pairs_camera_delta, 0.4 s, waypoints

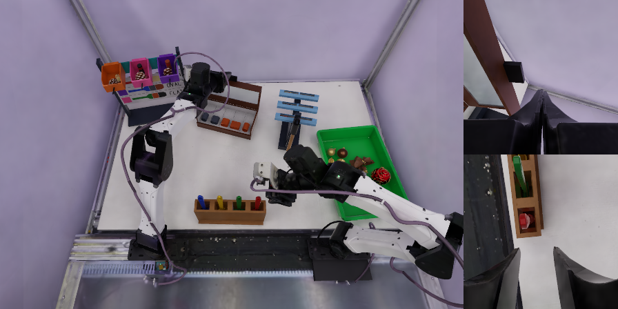R 119 120 815, -67 27 70, 10 -89 44, 38. L -18 -305 1012, 30 -62 72, 9 -74 -67, 0. Camera 973, -3 -48 -88

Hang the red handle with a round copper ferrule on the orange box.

R: position x=-8 y=+5 z=-11 rotation rx=-1.7 ry=-2.8 rz=-2.7 grip=+2 | L: position x=+0 y=-1 z=-2 rotation rx=+0.7 ry=+0.1 rz=-0.9
